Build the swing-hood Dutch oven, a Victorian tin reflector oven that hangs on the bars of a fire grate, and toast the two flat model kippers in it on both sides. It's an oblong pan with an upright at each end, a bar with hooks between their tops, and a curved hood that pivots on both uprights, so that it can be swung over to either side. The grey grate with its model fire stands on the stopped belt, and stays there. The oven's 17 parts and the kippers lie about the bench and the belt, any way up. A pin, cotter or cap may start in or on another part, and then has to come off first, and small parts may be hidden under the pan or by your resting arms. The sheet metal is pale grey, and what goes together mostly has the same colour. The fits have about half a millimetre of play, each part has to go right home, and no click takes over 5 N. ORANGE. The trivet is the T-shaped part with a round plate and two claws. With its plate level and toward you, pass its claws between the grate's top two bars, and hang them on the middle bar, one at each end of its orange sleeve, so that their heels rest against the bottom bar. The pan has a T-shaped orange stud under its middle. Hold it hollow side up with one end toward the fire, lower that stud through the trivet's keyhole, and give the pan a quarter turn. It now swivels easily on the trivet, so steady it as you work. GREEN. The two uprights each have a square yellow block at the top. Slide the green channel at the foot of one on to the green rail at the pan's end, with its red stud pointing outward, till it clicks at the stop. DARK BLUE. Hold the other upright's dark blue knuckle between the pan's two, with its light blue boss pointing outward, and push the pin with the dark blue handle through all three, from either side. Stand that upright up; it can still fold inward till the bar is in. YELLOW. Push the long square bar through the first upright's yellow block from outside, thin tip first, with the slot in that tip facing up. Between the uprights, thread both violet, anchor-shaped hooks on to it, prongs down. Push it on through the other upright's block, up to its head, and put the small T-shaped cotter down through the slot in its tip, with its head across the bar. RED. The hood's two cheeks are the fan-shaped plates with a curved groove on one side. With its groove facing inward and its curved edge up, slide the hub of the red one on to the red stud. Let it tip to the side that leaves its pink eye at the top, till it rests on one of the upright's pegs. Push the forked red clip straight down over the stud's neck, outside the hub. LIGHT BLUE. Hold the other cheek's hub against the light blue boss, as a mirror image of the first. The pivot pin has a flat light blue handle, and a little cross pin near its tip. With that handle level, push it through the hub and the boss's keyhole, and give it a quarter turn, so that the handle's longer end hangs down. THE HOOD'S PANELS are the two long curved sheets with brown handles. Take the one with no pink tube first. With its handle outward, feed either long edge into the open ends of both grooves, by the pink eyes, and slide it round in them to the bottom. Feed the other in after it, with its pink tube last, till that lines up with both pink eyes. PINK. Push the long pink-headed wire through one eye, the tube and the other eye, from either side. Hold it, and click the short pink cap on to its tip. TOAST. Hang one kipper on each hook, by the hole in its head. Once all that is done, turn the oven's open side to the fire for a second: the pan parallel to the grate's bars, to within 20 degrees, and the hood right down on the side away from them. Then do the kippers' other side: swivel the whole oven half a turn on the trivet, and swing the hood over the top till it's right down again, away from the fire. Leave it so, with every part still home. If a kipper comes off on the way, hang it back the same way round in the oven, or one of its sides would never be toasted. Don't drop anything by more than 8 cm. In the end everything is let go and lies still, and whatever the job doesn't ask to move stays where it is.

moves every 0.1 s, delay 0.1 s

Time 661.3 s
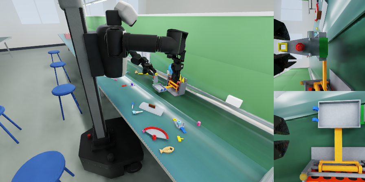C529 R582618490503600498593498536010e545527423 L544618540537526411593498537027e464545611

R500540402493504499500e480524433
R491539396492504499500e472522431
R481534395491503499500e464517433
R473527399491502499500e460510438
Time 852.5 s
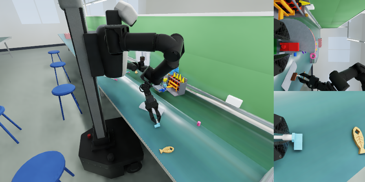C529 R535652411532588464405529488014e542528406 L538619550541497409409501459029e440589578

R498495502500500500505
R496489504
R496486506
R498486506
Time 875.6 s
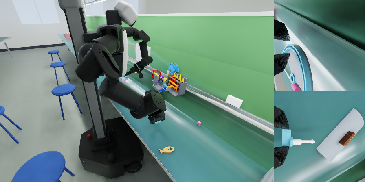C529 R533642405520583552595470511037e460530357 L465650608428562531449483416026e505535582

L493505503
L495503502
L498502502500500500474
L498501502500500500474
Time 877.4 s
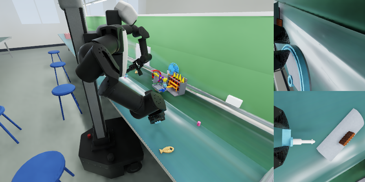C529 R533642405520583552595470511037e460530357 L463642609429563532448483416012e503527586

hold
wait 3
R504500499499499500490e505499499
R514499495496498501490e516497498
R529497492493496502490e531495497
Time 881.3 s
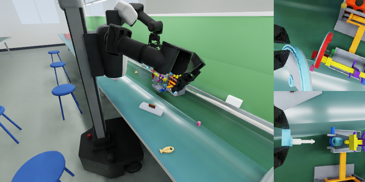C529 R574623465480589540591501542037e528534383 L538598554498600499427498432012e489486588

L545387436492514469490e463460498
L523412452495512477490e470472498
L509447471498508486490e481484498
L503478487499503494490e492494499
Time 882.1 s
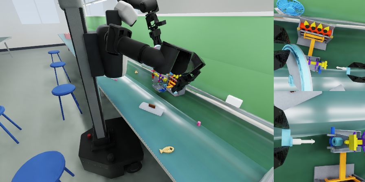C529 R574623465480589540591501542037e528534383 L551559532533594488420521445012e476473587

L501499498
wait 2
L503501498e502502500
L510506495498502499490e508506501
L519513491497503498490e514513503
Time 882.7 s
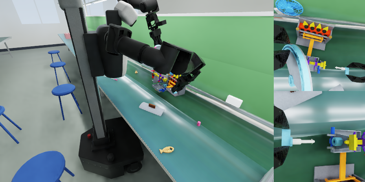C529 R574623465480589540591501542037e528534383 L553559531534593487419522445012e477474588

L526520487495503497490e520521504
L533527482493505496490e525529505
L536533478492506496490e528536506
L535539475491505496490e529542505
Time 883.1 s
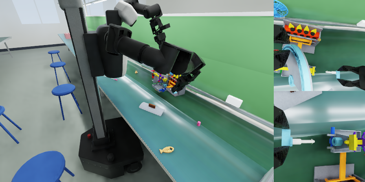C529 R574623465480589540591501542037e528534383 L565566525539589478417523449012e485483589

L534543472490506495490e527548505
L531547470490506495490e525553504
L525550470489506496490e521557503
L519552470489506496490e515559502
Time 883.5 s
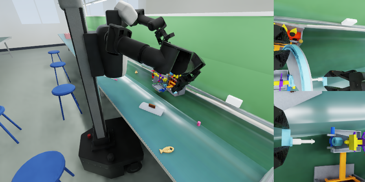C529 R574623465480589540591501542037e528534383 L581583514544581463415525453012e495502591

L512554473490505497490e510559501
L505552475491505497490e505558499
L500549476491504497490e500554499
L495546479492504498490e496549498
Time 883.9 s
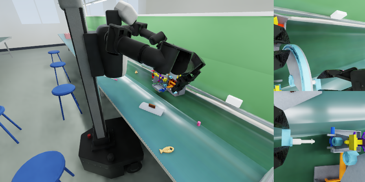C529 R574623465480589540591501542037e528534383 L586602503547572449413525457012e499525591

L492541484494503498490e494542497
L491533486495502499490e494534497
L492525489496502499490e494525498
L494515493e496515498
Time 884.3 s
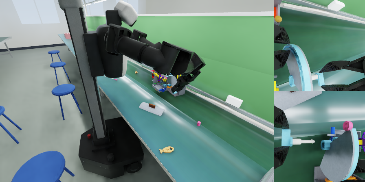C529 R574623465480589540591501542037e528534383 L584617497547566441413525458012e497540590

L497506497e498506499
hold
hold
hold
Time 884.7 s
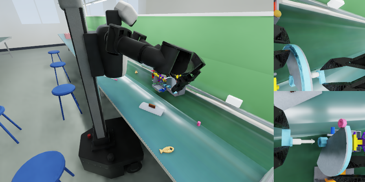C529 R574623465480589540591501542037e528534383 L583619496547565440412525459012e496543590

hold
L498502502
L497503505
L497504506500500499490
L497504505
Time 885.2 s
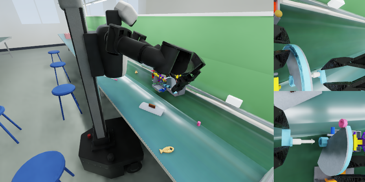C529 R574623465480589540591501542037e528534383 L583619497547565440412525459012e496544591

L496504505
L497502505
L497502505
L497502504501500499490
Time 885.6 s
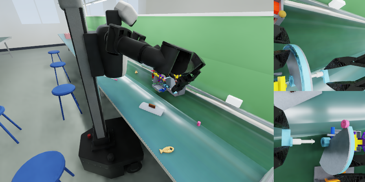C529 R574623465480589540591501542037e528534383 L582620499547564440413526459012e494544592

L497503503
L497503503
L498502504
L498501504
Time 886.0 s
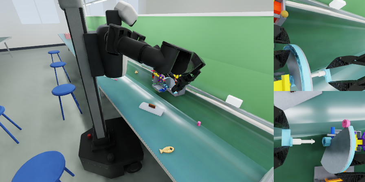C529 R574623465480589540591501542037e528534383 L582621500548564440413527459012e493544593

L497501504
L497501504
L497501504
L497501504
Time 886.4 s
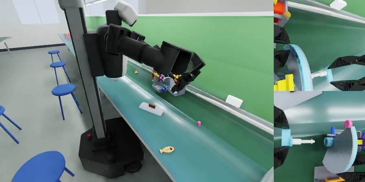C529 R574623465480589540591501542037e528534383 L581621501548564440413527459012e493544594

L498501504
L499501502
hold
hold
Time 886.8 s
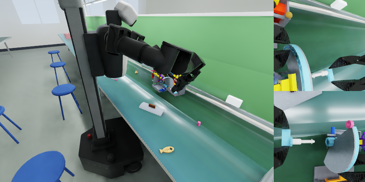C529 R574623465480589540591501542037e528534383 L580621502548564440413527459012e492544594

hold
L498500501
L498500501
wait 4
R496500509e501500502
R490499524500500499490e505501506
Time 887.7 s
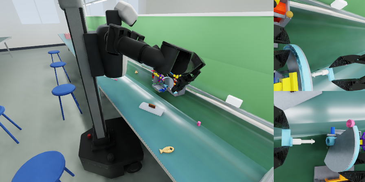C529 R574623465480590540591501541037e528534384 L580621502548564440413527459012e492544595

R486498529e506501508
R491498517e503500504
R498498504
hold
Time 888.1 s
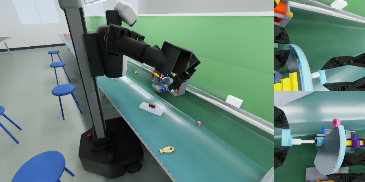C529 R570623473481590540591501542037e530535386 L580621502548564440413527459012e492544595

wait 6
R500500500500501499490 L500500501
R501500500 L501500501
R498500504
R498500506
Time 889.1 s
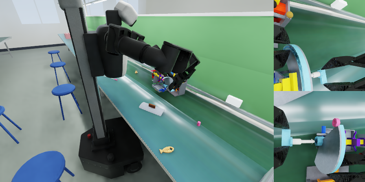C529 R570623473482590540591500541037e529534385 L580621502548564440413527459012e492544595

R497500507
R498500507
R498500507
R498500506
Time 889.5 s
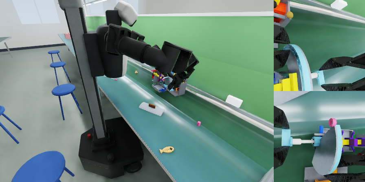C529 R569623475482590540591500541037e530535386 L580621503548564440413527459012e492544595

R498500505
R498500505501500499508
R498500505
R498500505
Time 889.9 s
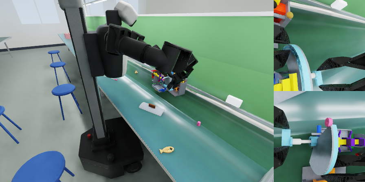C529 R569623477482590541591499541037e531535387 L580621503548564440413527459012e492544595

R498501504
R497501505
R498501504
R498501504
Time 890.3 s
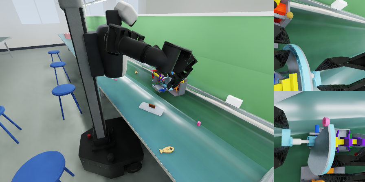C529 R568623478482590541591499541037e531535387 L580621503548564440413527459011e492544595

R498501504
R497501504
R497501504
R497501505
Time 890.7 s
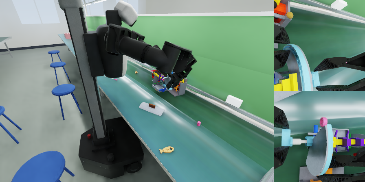C529 R567623479482590541591499541037e531535388 L580621503548564440413527459011e492544595

R498500505
R498500503
hold
hold
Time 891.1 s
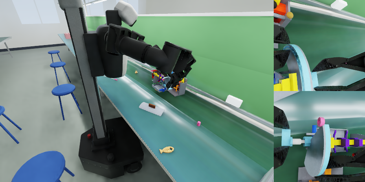C529 R567623480482590541591499541037e532535388 L580621503548564440413527459011e492544595

hold
hold
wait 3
R499500503
R498500505
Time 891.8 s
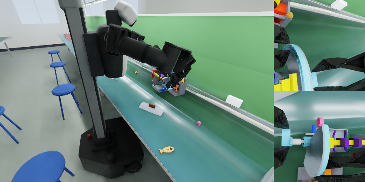C529 R567623480483590541591499541037e532535389 L580621503548564440413527459011e492544595

R497500506499500500500
R498500506
R498499506
R499499505
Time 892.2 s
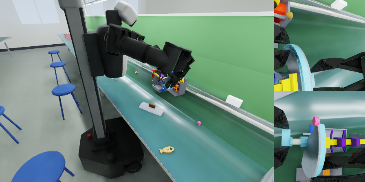C529 R566623482482590540591500541037e532536390 L580621503548564440413527459011e492544595

R498499505
R499499504
R499499504
R499499504
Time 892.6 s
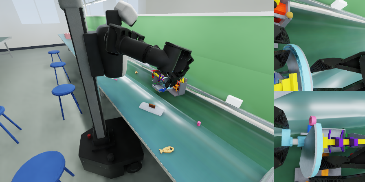C529 R565623484483590540591500541037e533536391 L580621503548564440413527459011e492544595

R499499504
R498499505
R498499505
R498499505
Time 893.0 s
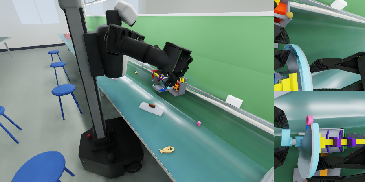C529 R565623485483590540591500541037e533536391 L580621503548564440413527459011e492544595

R498499505
R498499505499499500500
R499499504
R500499502
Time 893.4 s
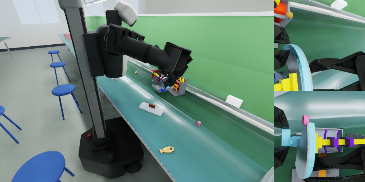C529 R564624486483590539591500541037e534536392 L580621503548564440413527459011e492544595

hold
hold
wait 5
R500499501502500496506
R500500500504500492500
